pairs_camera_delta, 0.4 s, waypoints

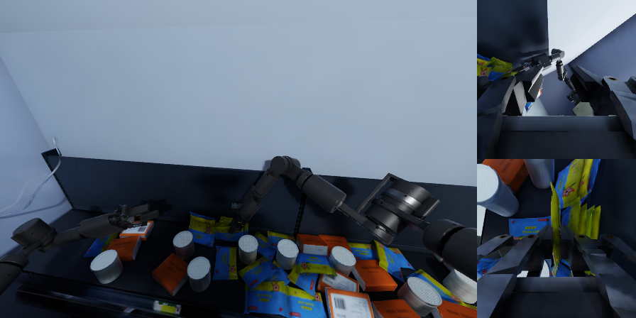R -27 284 669, -47 78 41, 4 -45 89, 8. L -298 177 548, 96 -29 3, -15 -59 -79, 43. Base. Camera 653, 1 -90 -44

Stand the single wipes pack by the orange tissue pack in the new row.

R: position x=+0 y=+6 z=+3 rotation rx=+0.1 ry=+0.3 rz=-0.2 grip=-5 | L: position x=+1 y=+0 z=+0 grip=+1 | base forward=+0 left=+0 turn_left=+0.1
